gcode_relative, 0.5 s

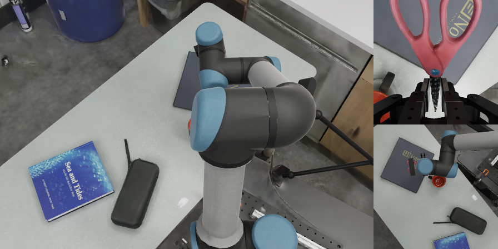R 376 -420 185, -12 -19 -98, -64 -74 22, 13. Camera 51 342 1304, 26 -43 -86, -85 -52 0

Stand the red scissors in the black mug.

G91 G1 X1.2 Y27.8 Z-0.8 A-4.9 B-6.2 C-10.5 S0.2
